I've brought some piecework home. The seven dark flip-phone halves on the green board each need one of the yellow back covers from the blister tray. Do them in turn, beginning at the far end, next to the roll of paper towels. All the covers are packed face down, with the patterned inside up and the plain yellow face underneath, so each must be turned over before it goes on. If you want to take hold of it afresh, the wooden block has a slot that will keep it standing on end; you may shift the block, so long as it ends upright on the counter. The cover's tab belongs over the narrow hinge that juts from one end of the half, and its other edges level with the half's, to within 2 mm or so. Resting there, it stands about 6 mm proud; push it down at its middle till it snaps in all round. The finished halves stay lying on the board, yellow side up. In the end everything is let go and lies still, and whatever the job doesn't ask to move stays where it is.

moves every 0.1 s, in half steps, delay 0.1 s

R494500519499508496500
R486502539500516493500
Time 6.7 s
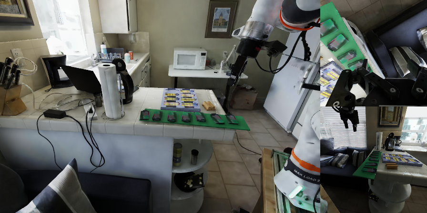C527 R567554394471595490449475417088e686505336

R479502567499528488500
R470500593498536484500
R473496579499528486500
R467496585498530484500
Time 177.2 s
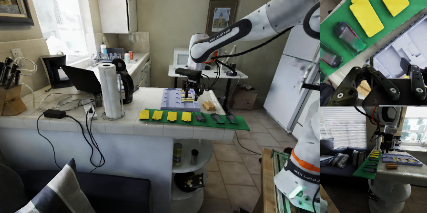C527 R546598462495600492432502573064e622494380

R494506591488540514500
R489504574489532513500
R493506583491536514500
R492506592490540517500
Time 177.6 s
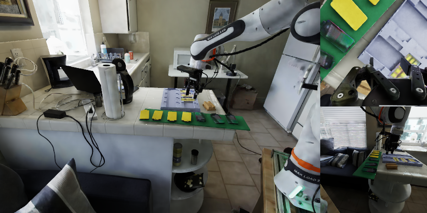C527 R547598472488599490446502584064e620496385

R489504574491532514500
R492504585493534517500
R492506592492538520500
R495506602491544526500
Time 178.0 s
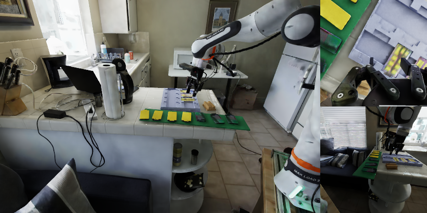C527 R548598481479597489461502592064e618498389

R498508614494546529500
R500512616496546532500
R498514610498544531500
R494512591500534524500
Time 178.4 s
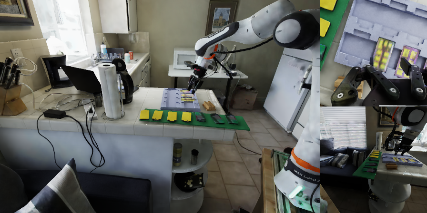C527 R550599492466594490479503598064e618501394

R492514577502528523500
R490514569504524522500
R491514563504522522500
R495516558504518519500
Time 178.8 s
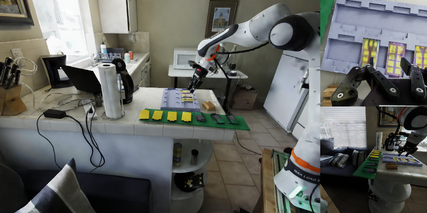C527 R550600501455589495495502600064e618503398

R496514550504514516500
R495516541505510514500
R492520533505510514500
R493522527506510515500
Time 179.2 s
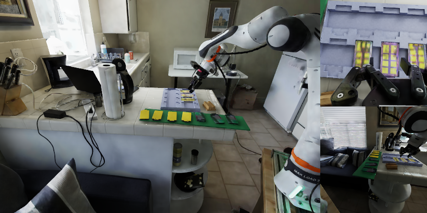C527 R550602506449586499503503600064e617504400

R495526523508510514500
R500524520507510513500
R501518519507506510500
R501512519506504508500
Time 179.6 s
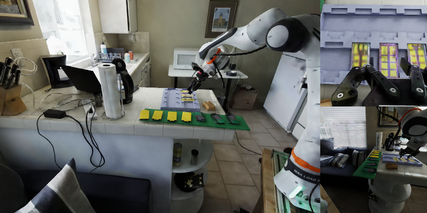C527 R549604506445584502507503600064e617504400

R502508520506502505500
R502506520506502505500
R502506520506502505500
R501506519506502505500
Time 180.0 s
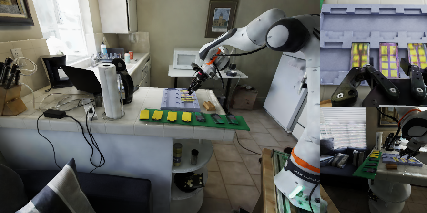C527 R549605506444583502508503600064e617504400

R502506516
R501506512
R500504507
R498500504
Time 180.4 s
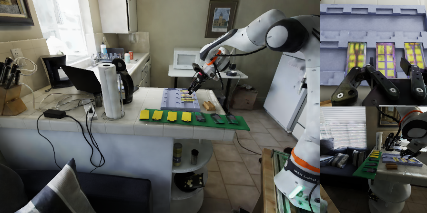C527 R550606509443582505509500600064e618505401

hold
R498498501
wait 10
R497508500
R497514500
R497518500
R497522500
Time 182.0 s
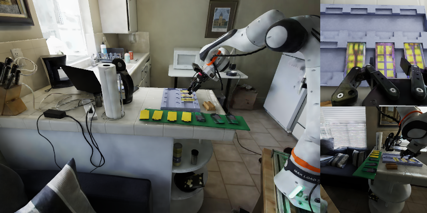C527 R550606509442582505509500600064e617505401

R496524501
R496524501499500498500
R496522501
R496518501
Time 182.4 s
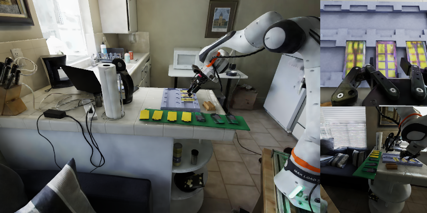C527 R550608509443582505509501600064e617506402

R497512502
R495508504
R495504504
R495504504
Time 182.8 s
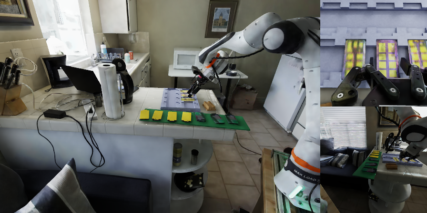C527 R550610508443582504509502600064e616506403

R497504502
R497504502
R497504502
R498504501
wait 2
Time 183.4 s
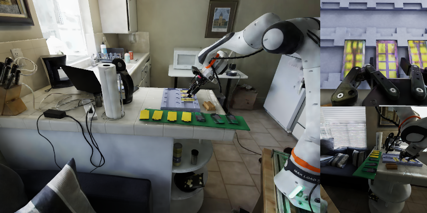C527 R549611509443582504509501600064e616507403

hold
hold
hold
R500498500500500500460
R500498500500500500460
